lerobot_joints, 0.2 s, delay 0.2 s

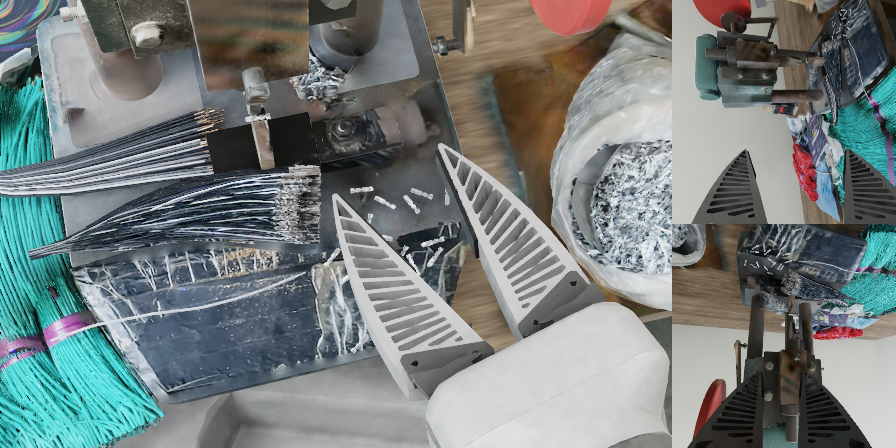R joints 36 -45 -170 -146 -105 -37 53, 494 -23 245, 78 50 -37, -54 84 0, 49. L joints 152 -16 -15 -163 81 -20 -25, 368 265 226, 94 0 -35, -35 1 -94, 119. Camera 301 -3 803, 30 2 -95, 10 -99 1
{"right_j1.pos": 36.4, "right_j2.pos": -45.0, "right_j3.pos": -169.9, "right_j4.pos": -145.7, "right_j5.pos": -105.4, "right_j6.pos": -37.2, "right_j7.pos": 53.3, "right_grip.pos": 41, "left_j1.pos": 151.9, "left_j2.pos": -16.4, "left_j3.pos": -15.2, "left_j4.pos": -163.3, "left_j5.pos": 80.5, "left_j6.pos": -20.0, "left_j7.pos": -25.2, "left_grip.pos": 99}

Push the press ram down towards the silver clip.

{"right_j1.pos": 36.6, "right_j2.pos": -45.2, "right_j3.pos": -169.5, "right_j4.pos": -145.8, "right_j5.pos": -105.5, "right_j6.pos": -37.3, "right_j7.pos": 53.3, "right_grip.pos": 42, "left_j1.pos": 151.9, "left_j2.pos": -16.4, "left_j3.pos": -15.2, "left_j4.pos": -163.3, "left_j5.pos": 80.5, "left_j6.pos": -20.0, "left_j7.pos": -25.2, "left_grip.pos": 99}
